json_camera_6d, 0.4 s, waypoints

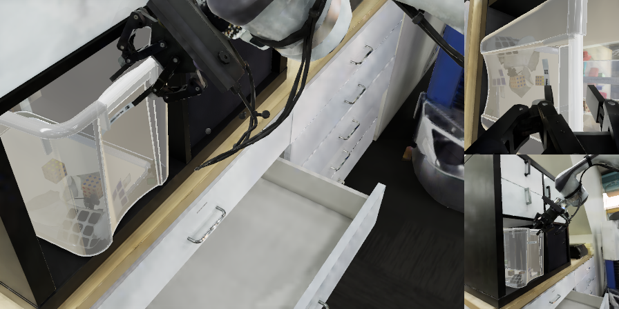R -143 -95 786, -73 50 47, -64 -74 -21, 40. Camera 784, 0 -73 -68
{"arm": {"position": [-0.143, -0.095, 0.786], "rotation": [-0.239, 0.453, -0.859, -0.640, -0.738, -0.211], "gripper": 0.040}}

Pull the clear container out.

{"arm": {"position": [-0.148, -0.097, 0.785], "rotation": [-0.231, 0.456, -0.859, -0.624, -0.747, -0.229], "gripper": 0.039}}
